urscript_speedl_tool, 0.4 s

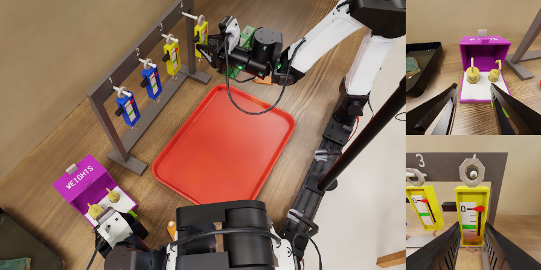R -1 575 639, -87 -1 50, 50 0 87, 36. L -230 724 184, -70 34 63, 67 0 74, 55. Camera 794, 0 86 51, 100 0 0

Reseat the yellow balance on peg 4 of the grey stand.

speedl(in_tool([0.000, -0.001, 0.045, 0.00, 0.00, 0.00]), a=5) # right
rq_move(185) # right
speedl(in_tool([0.000, 0.000, 0.000, 0.00, 0.00, 0.00]), a=5) # left
rq_move(103) # left
